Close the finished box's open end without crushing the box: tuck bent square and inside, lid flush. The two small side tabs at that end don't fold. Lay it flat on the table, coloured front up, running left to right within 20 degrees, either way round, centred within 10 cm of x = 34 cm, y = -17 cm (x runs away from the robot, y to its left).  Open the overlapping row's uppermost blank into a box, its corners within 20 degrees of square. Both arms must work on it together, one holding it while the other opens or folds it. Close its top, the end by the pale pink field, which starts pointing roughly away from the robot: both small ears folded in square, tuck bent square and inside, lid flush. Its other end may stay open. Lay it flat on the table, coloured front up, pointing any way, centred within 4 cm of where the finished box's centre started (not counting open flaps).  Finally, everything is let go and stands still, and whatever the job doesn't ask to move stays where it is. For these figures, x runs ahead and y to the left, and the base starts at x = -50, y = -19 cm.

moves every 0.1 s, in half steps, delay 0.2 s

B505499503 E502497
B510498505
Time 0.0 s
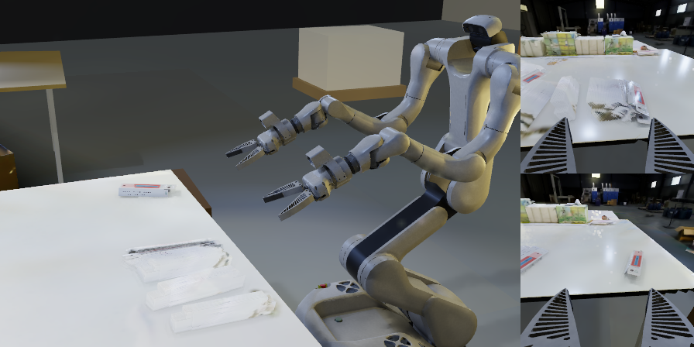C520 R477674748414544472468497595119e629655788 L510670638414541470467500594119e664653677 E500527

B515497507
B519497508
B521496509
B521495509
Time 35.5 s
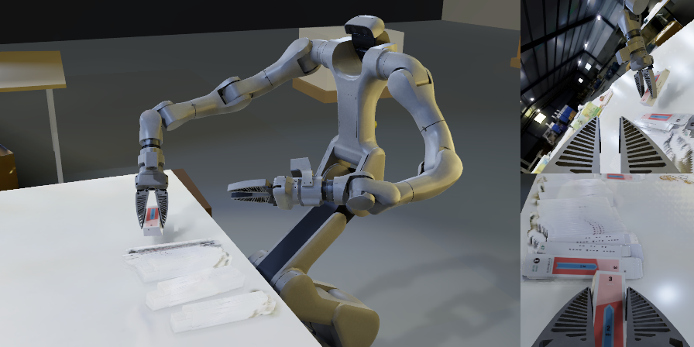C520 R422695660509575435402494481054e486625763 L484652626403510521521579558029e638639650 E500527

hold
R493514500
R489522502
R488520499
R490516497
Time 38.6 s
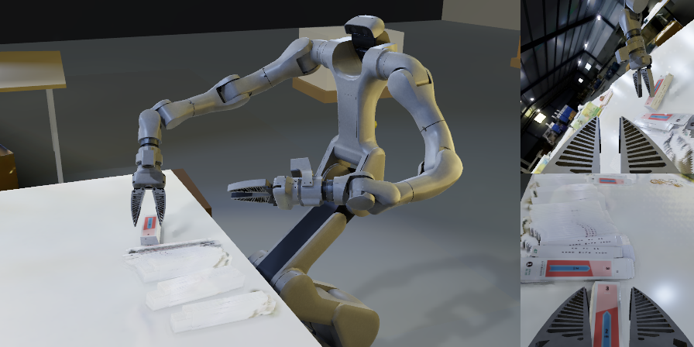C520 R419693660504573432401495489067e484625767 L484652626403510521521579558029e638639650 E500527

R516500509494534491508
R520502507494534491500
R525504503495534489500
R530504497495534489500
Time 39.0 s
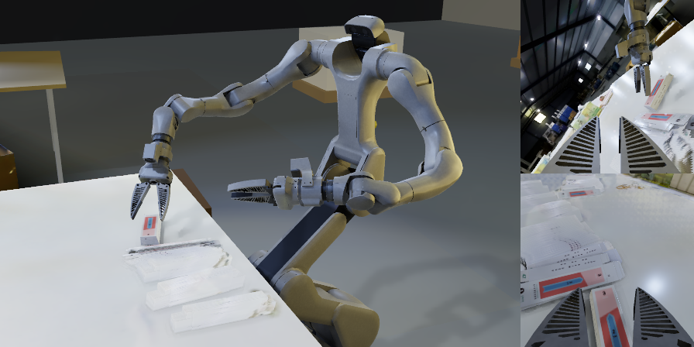C520 R418689661489569428401500515081e488634777 L484652626403510521521579558029e638639650 E500527

R531504491494534488500
R537506487494532488500
R539506484494532488500
R540504482492532487500
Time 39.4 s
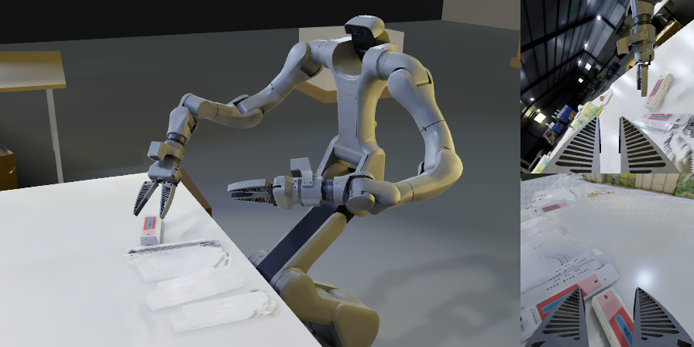C520 R420687660474567430409507540081e498643774 L484652626403510521521579558029e638639650 E500527

R542506479491532489500
R544506477491532489500
R541506478493534490500
R538504478493534490500
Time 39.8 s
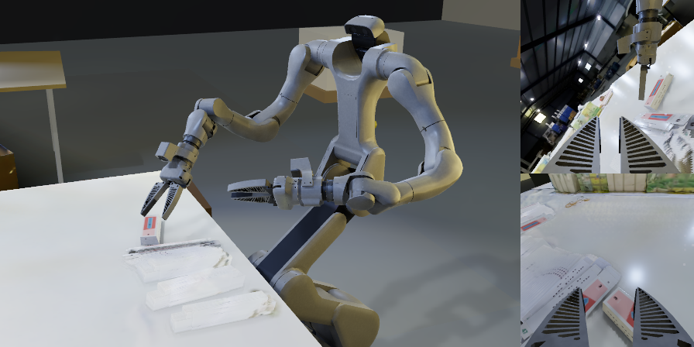C520 R425686657462565434422516561081e514650763 L484652626403510521521579558029e638639650 E500527

R539504477491534489500e585498451
R535502479490534490500e577494462
R534504480490534490500
R536506477490534490500
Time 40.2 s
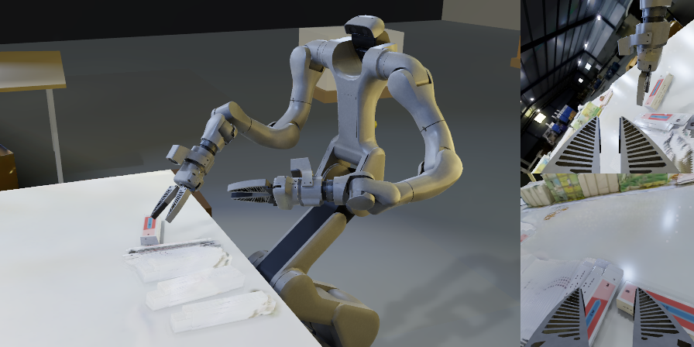C520 R430686654450564442441523577081e532650751 L484652626403510521521579558029e638639650 E500527

R532508479491532491500
R529510484494528491500e538492488
R523508489496522492500e518498499
R507508500500512497500
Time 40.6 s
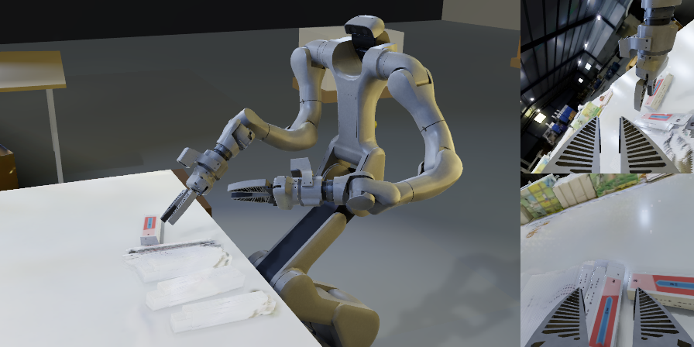C520 R436687649441564451462532587081e546647744 L484652626403510521521579558029e638639650 E500527

R507504498498510499500
R511506495497512498500
R512508497497514498500e509502501
R512508497498514496500e503502502
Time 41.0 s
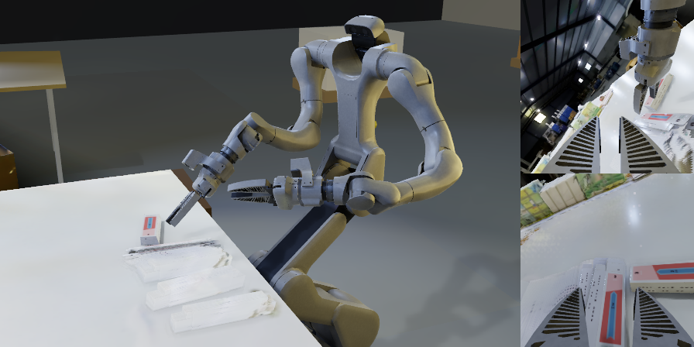C520 R438687648438565456472535590081e548646744 L484652626403510521521579558029e638639650 E500527

R507508500498514496500
R504502498498508499500
R502500497
hold
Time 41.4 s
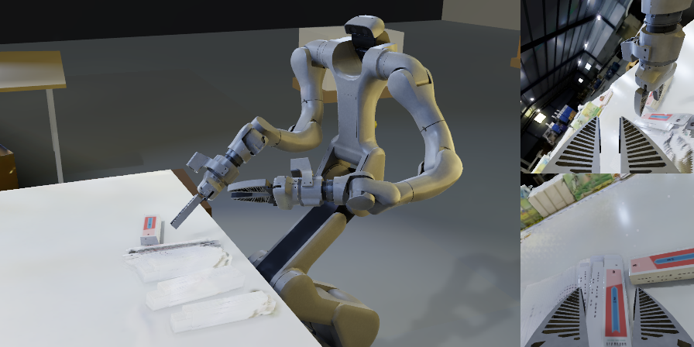C520 R440689647436566460481537591081e550646743 L484652626403510521521579558029e638639650 E500527

hold
hold
hold
hold
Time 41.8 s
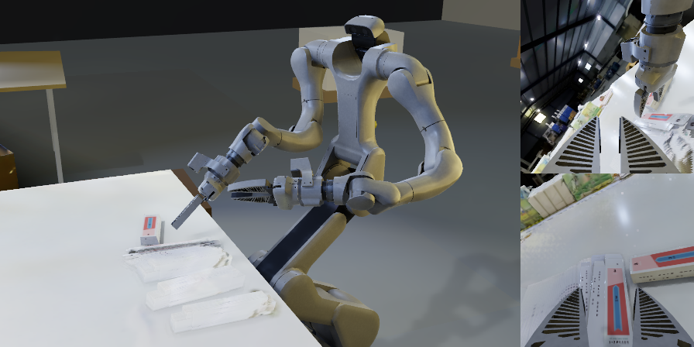C520 R441689647436566460482537591081e550645743 L484652626403510521521579558029e638639650 E500527

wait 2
R484514491502498494500
R470528483503496490500
R466524478500496490500
R479512482499496494500
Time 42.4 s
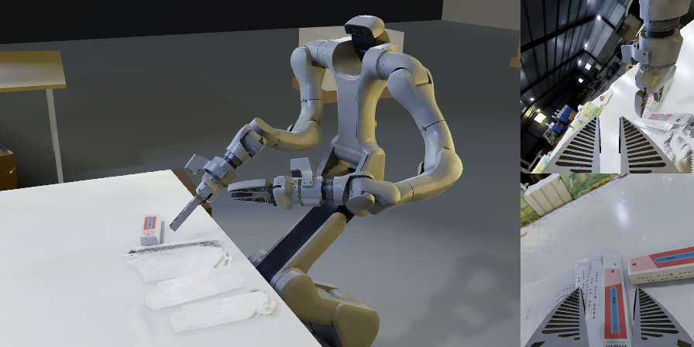C520 R438691647437568461483536592081e548644742 L484652626403510521521579558029e638639650 E500527

R488512486500496493500e457498501
R492518487500496490500e456498503
R481516496502498494500
R486512495502498494500
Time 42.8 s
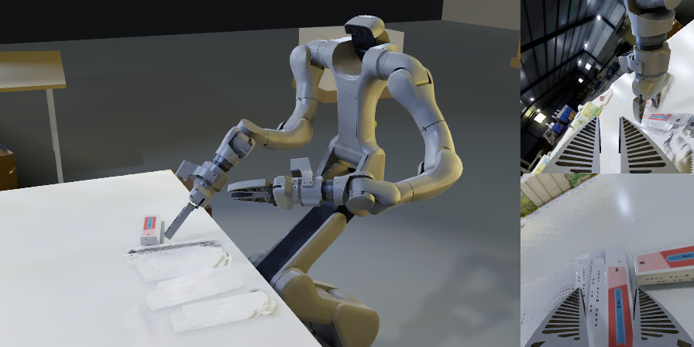C520 R436695643443571460482537591081e540642739 L484652626403510521521579558029e638639650 E500527

R495506494
R499504494
R502510494e489508509
R502512494e487508511
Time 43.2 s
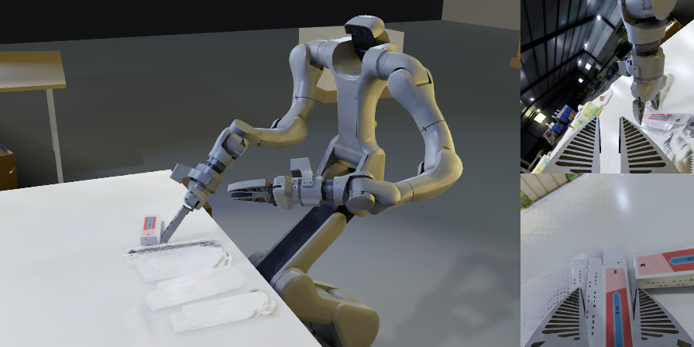C520 R433698642445574460482536592081e535641739 L484652626403510521521579558029e638639650 E500527

R497512500
R498508499
R501504496498500499495
R500500497498500499495
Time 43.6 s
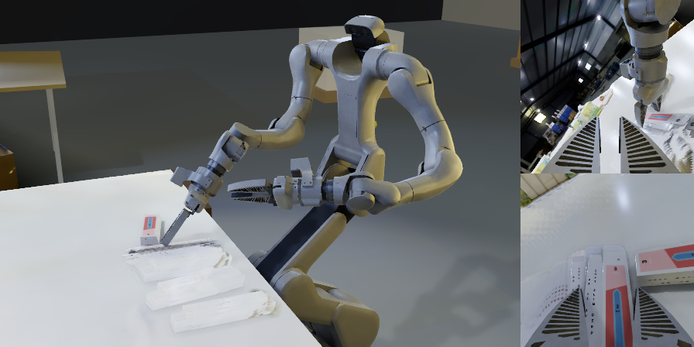C520 R434700642445574460482536592081e534641740 L484652626403510521521579558029e638639650 E500527

R501500498498500499495
R501500498498500499495e493504507
R501500498498500499495e493504507
R496500502500500500495
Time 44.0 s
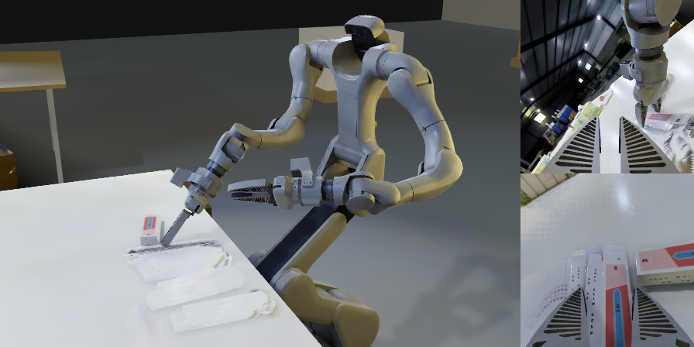C520 R434700641446574460482537591074e534641740 L484652626403510521521579558029e638639650 E500527

R500500500500500500495
R500500500500500500495
R500500500500500500508
hold
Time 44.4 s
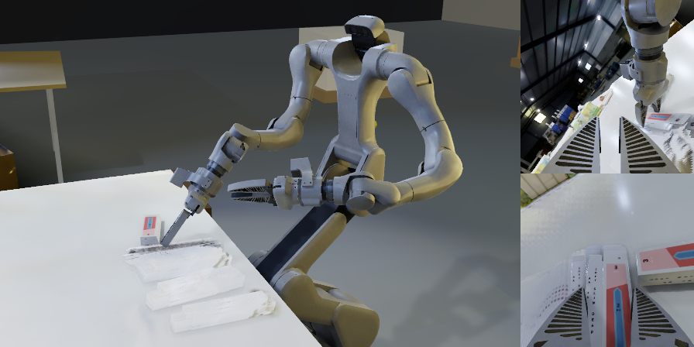C520 R434700641446574460482537591072e533642740 L484652626403510521521579558029e638639650 E500527

hold
hold
hold
R502480501 L495502514492506501500
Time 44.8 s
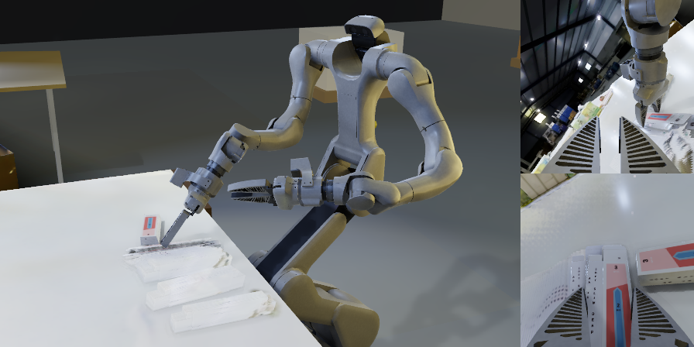C520 R434700641446574460483537591072e533642740 L484652626403510521521579558029e637639650 E500527

R500462503 L489506529483510503500
R500452503495486506500 L485502534478512504500
R501456506492476511500 L485500534478512504500
R505468521491470516500 L484500533478512504500
R510470524490468517500 L485502531478512504500
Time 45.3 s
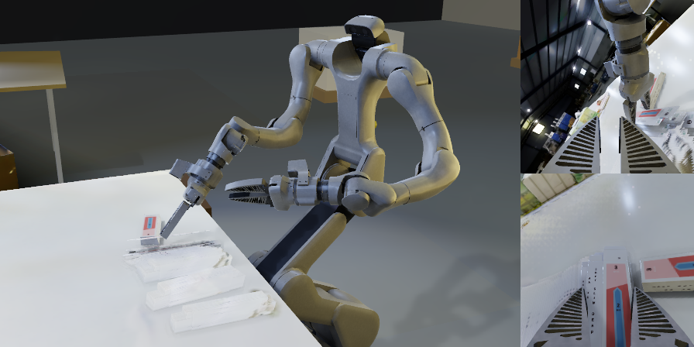C520 R434692641446571455476539589072e532644743 L482654631404512525523585547029e635639648 E500527

R511476533490468517500 L486500529478512504500
R515478538491468519500 L486500529478512504500
R517480545491468519500 L484500528478512504500
R519480546493468517500 L484502528478512504500
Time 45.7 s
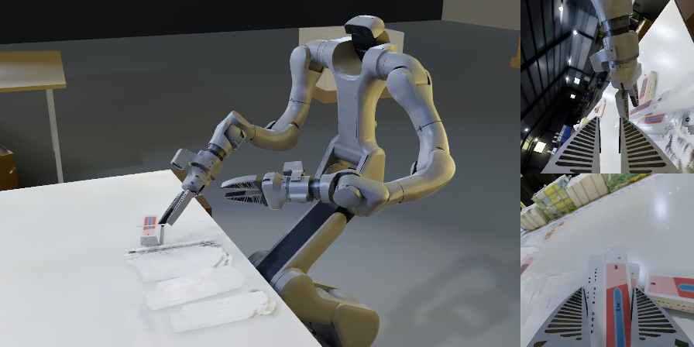C520 R435685645450560437453542577072e529653757 L479656637406515531525592531029e631638646 E500527

R518484553493468517500 L484500528478512504500
R517484555491468519500 L486500527478512504500
R519488556491468519500 L484500525478514504500
R516490556491470519500 L485502524478514504500
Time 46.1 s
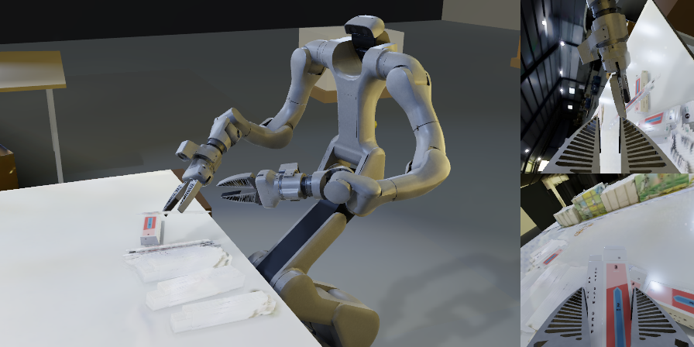C520 R440679652461549422431540560072e524659777 L476657643409519536526596514029e627637644 E500527

R515494558491470519500 L485500521478512504500
R516496556490468520500 L484500523478512504500
R514500555492468521500 L484500523478512504500
R514506555493470520500 L485500521478512504500
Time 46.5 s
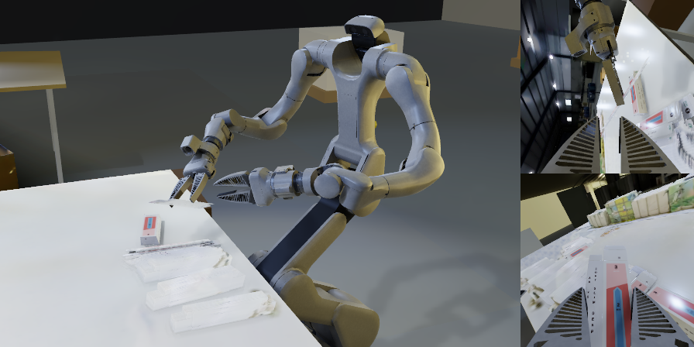C520 R445675661475537411414535538072e519658798 L473659647412524540525597497029e622635641 E500527

R514508549491470519500 L484502518478514504500
R511510545490470517500 L484502518478514504500
R512518538491470519500 L484498515478512504500
R512520534491468519500 L485500517478512504500
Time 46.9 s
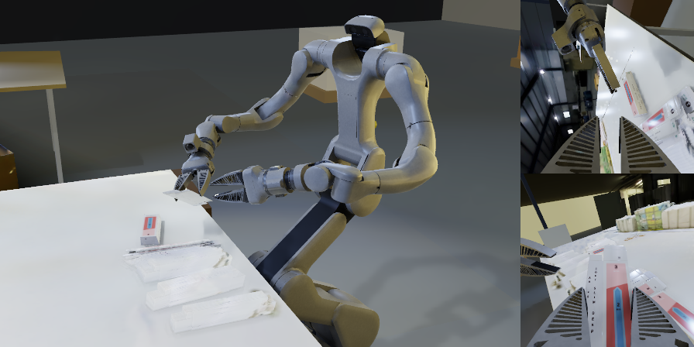C520 R449674670492528404404525515072e515653811 L470661650415529543522595479029e616633639 E500527

R507518525490470517500 L485500517480512503500e481470479
R500516517490474517500 L487500515483512503500e482464477
R499510509493482512500 L490496497483506503500
R496508502494488508500 L488496499492504501500
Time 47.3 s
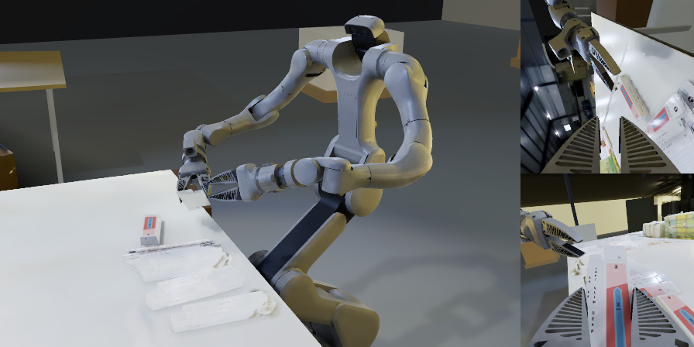C520 R453679676511521403401513492072e511652810 L467663654418534546518592464029e612630637 E500527

R498512499496492505500e491502469 L490502507
R498512499499494504500 L490502507
R503510500499494504500 L491504509497502500500e499486492
R503512500496492505500 L491504509e499484492
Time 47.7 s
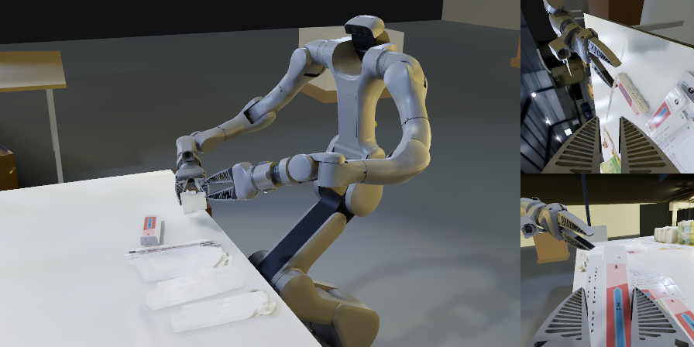C520 R452681677518519403402508483072e508651804 L465663654419536546517590459029e610627635 E500527

R503514500498492503500 L488498499
R501506498 L493498502
hold
R504502501
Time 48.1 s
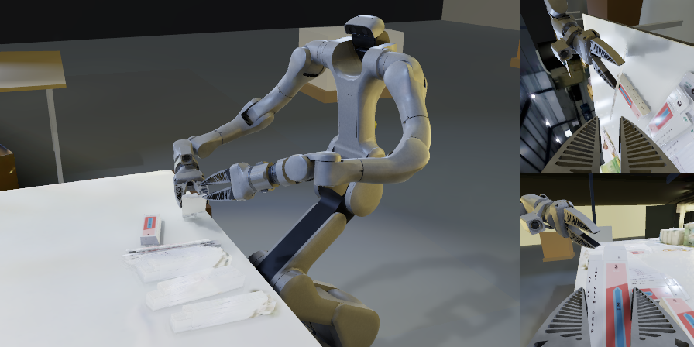C520 R452683677522517404402506479072e507651800 L463664655419537546516589458029e609626634 E500527

R504504501
R504504501
hold
hold
hold
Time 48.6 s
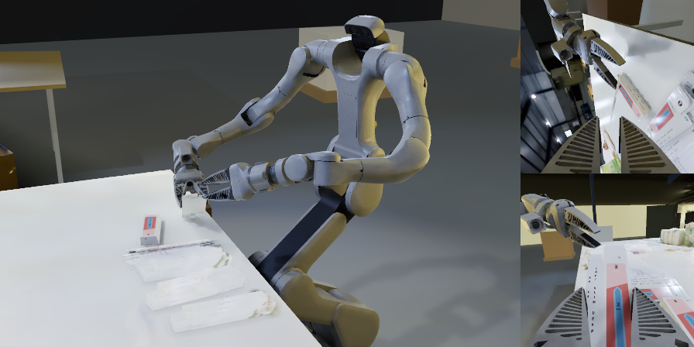C520 R452684677522518404402505479072e507651799 L463664655419537546516589458029e608626634 E500527

hold
L479512509488500496500
L460522518478500494500
L468506516484500495500
L472504514485500497500
L471510513484500495500
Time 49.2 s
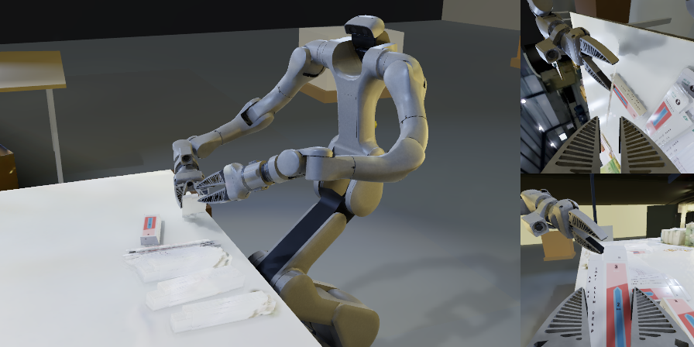C520 R452684677522518404403505478072e507651799 L459668657420543542519585450029e605626634 E500527

L471508513485502497500
Re492492511 L476502510490502497500
Re492492511 L488500503494500498471
R489494502 L497498498498498499471
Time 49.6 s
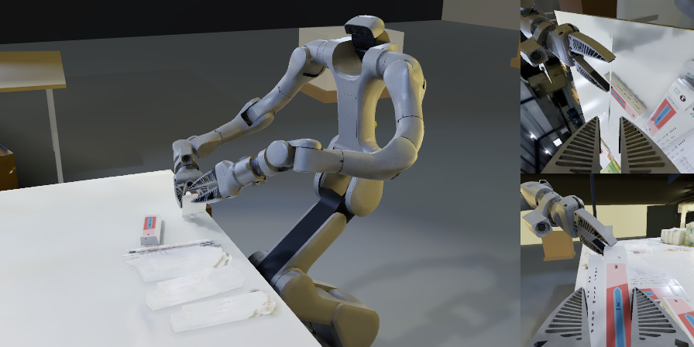C520 R453684677523518404403506478072e506651799 L453670660422550539521579442029e600626635 E500527

R494494498 L500500500498500499490
L500500503
hold
hold
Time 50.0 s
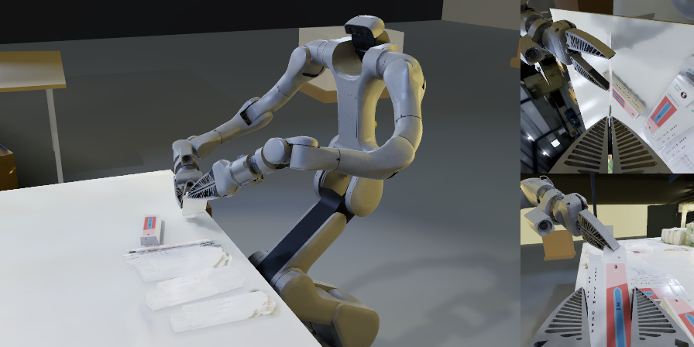C520 R453684677522518404403505478072e506651800 L452670660422551537522577441002e598625635 E500527

R502500501500500500522
R500498500499500502522
R503500500499500502513
hold
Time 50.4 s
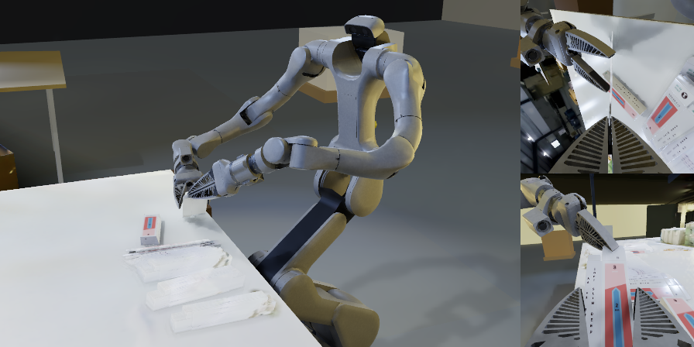C520 R452684677522518404402505478086e505650801 L452670660423551537522577440001e598625635 E500527

hold
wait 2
R503500492497498498500
R504500488494498495500
R502496484494500495500
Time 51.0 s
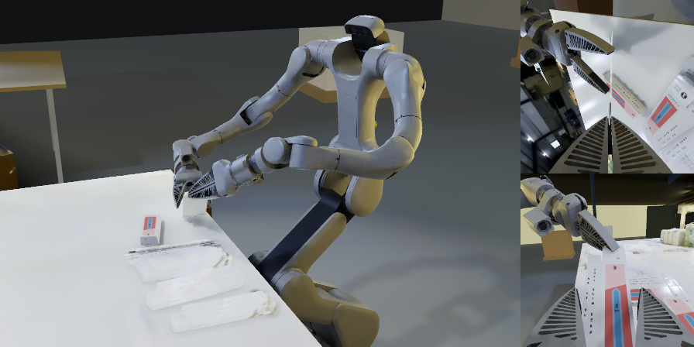C520 R453684677522517404403505478093e506651800 L452670660423551537522577440001e598625635 E500527

R502496484492500497500
R502498487492498497500
R502498487494498495500e490494476
R499496487495498496500e490494483
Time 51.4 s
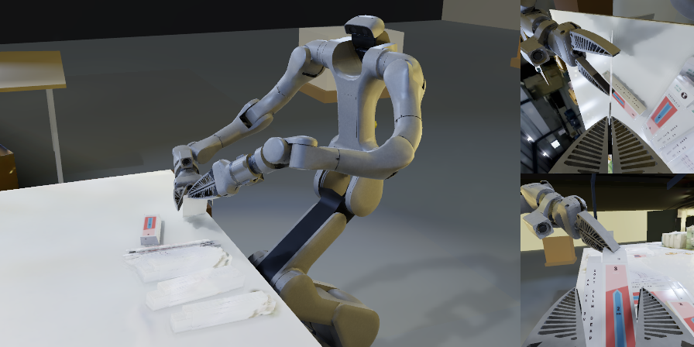C520 R453684674523513404403507477093e506651795 L452670660423551537522577440001e598625635 E500527

R494494495
R494492498
hold
hold
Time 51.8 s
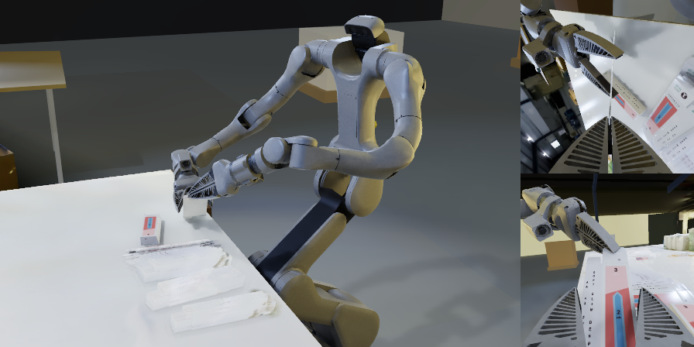C520 R454684672525510404403508476093e505651792 L452670660423551537522577440001e598625635 E500527

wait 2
R503502500502502504500
R506504499505502506500
R505510504506500505486
R504510505504500501486
R502508504503500500493
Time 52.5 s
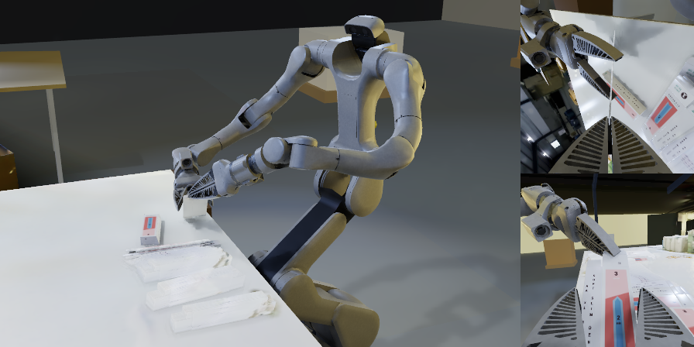C520 R454683672524511403403506477089e505651794 L452670660423551537522577440001e598625635 E500527

R500508503
R500506503
R500506503
R500504500502504504500 L501494498501496498499
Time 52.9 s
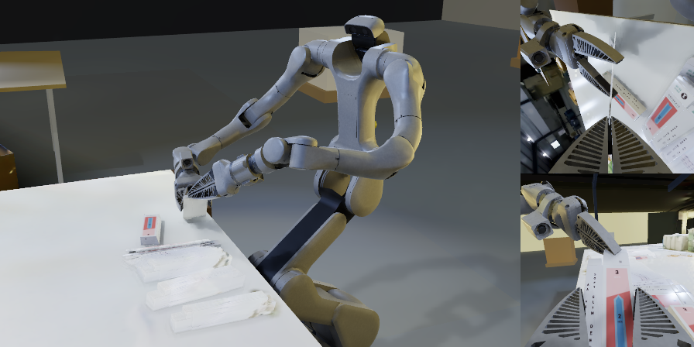C520 R454684672524512404403506477080e505651795 L452670660423551537522577440001e598625635 E500527

R498502499500506507500 L500492500501494496499
R497498500499508509500 L499488502502492494499
R497494498499510512500 L497488500503492492499
R497492498499510512494 L499488502501492491499
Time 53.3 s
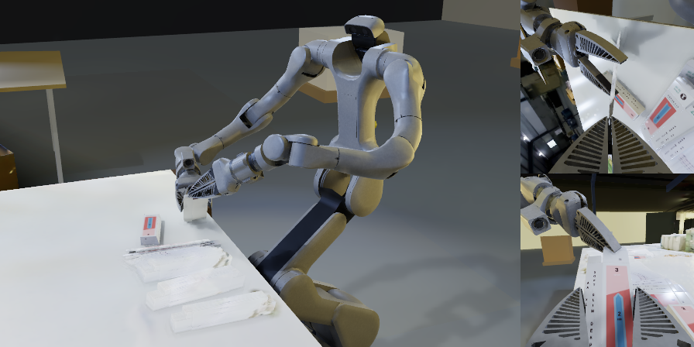C520 R454684672521513403402503479079e506651798 L453669660423553536526577441001e598626635 E500527

R497490498496510512494 L499486502500492493499
R494490498496512512492 L498484503500492493499
R494490498497512510494 L498486503500492493499
R494490498497510510491 L496486505500492493499
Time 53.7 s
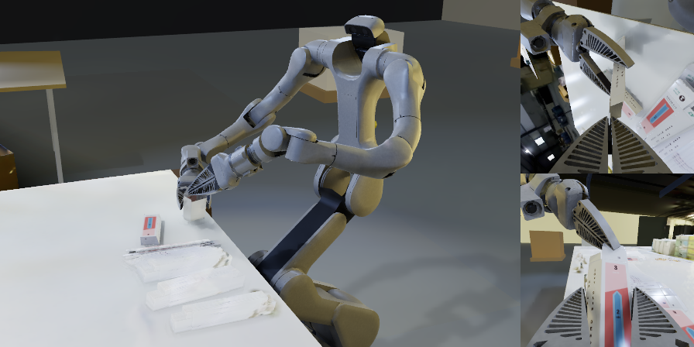C520 R453683671513513402401496486072e509652803 L453667660425557532534576444001e597626635 E500527

R494490498496510512494 L496486505503492492499
R491490499496510512479 L496488505503492492499
R491490499497510510482 L496490502500492493499
R494492498500506507490 L498492503
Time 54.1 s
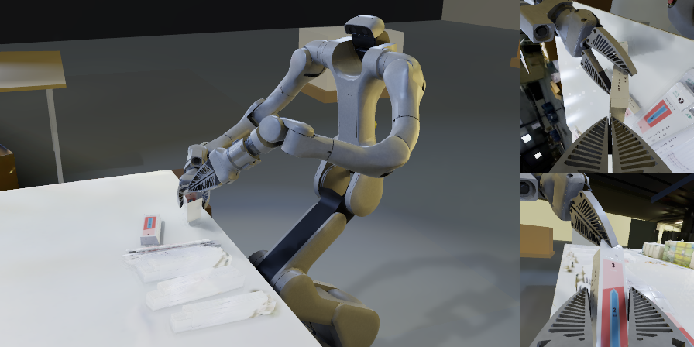C520 R451682671505512401401488494058e512653807 L452665660426562528542574447001e595626636 E500527

R496492499499504504491 L498494503
R497494500499502502491
R497494500
R497494500
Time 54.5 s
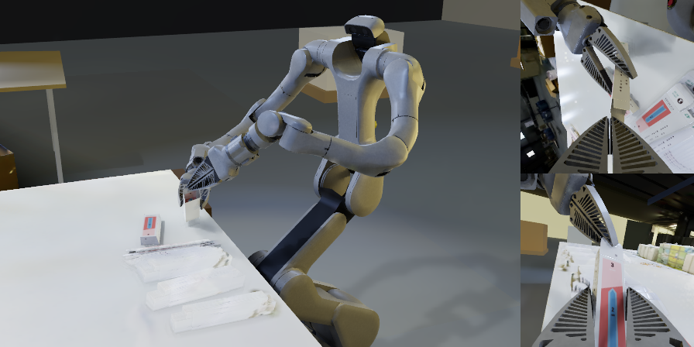C520 R451682670501512401401485497054e514654808 L452664661427563526545573448002e594626636 E500527

R497494500
R497494500
R497494500
R498496499
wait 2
L500500500500500500514
L500500500500500500514
L500500500500500500511
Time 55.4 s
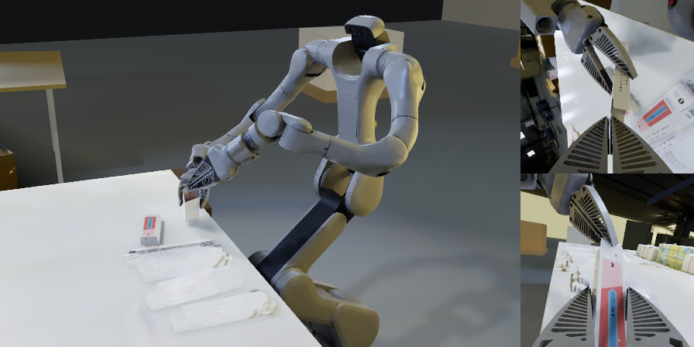C520 R450682670501512401401484497054e514654809 L452664661427563526545573449003e594626636 E500527

hold
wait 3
L524486500501504506500
L543476502502506511500
L545488503501506508500
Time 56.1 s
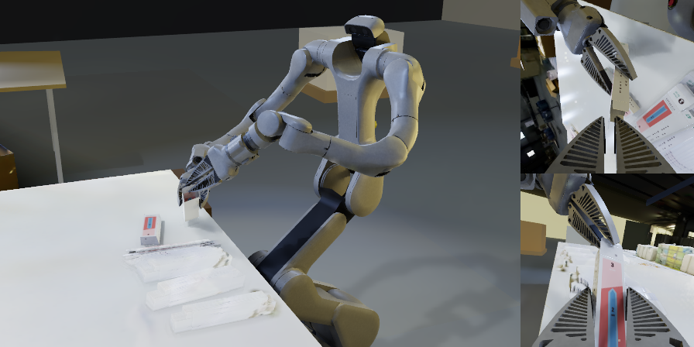C520 R450682670500512401401484498054e514654809 L452663661427563527544573448014e595626636 E500527

R502494501 L540500509512500507500
R500490500 L533496509521496508500
R498492503 L530504510521496505500
R498498503 L522508506515496503500
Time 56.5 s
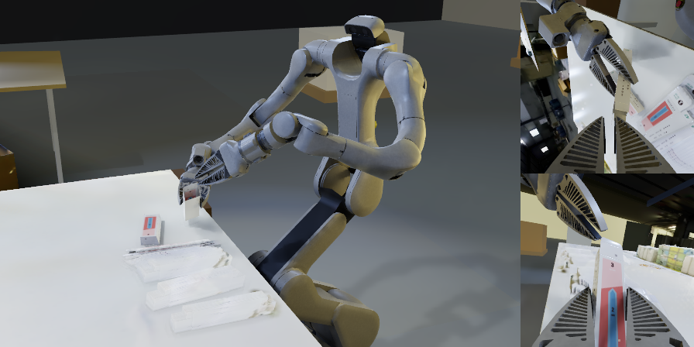C520 R451680670501512401401484497054e514654809 L459658661423555531538579452014e604628636 E500527

R498496503 L511512505518494506486
R496494502 L505516506523494509486
R496492502 L505522506524494508500
R496498502 L505524504522494506500
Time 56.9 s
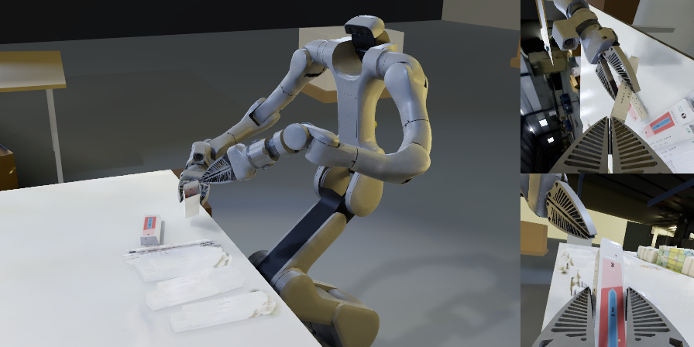C520 R451678670501512401401483497054e513653810 L462658663419547535535587464001e611632638 E500527

R498502503 L505522504521494508500
R498504503 L505524504521494508500
R496504502 L506522502515496503500
R496504502 L504518501
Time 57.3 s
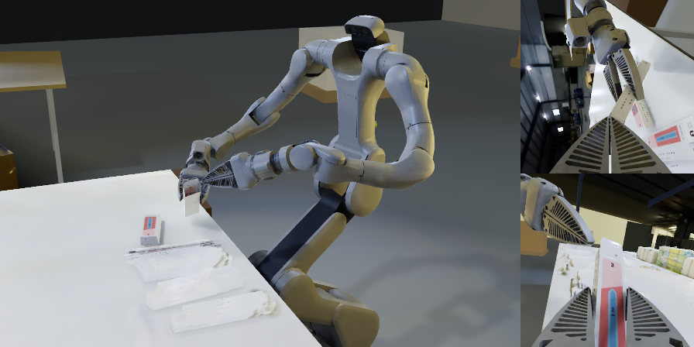C520 R451677670501512401401483497054e513653810 L462660664415535539529594481000e615637642 E500527

R496504502 L503508500
R496502502 L503504500
L503504500
L503504500
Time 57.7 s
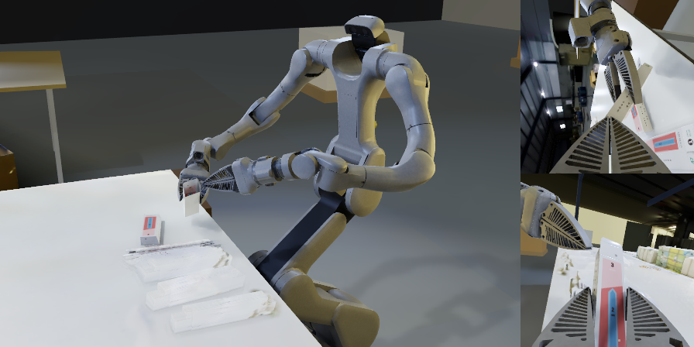C520 R451677670501512401401484497054e513653810 L463662664414532539529595485000e616639644 E500527

hold
hold
hold
hold
L481502491
